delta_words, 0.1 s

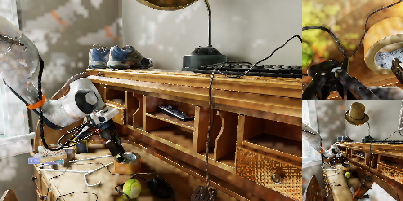R -112 374 772, 45 89 1, -9 3 100, 68. Camera 453, 0 18 98, 100 -1 0

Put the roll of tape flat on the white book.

R right 12 down 24 away 7 tipaway 2 tipright 1 open 1
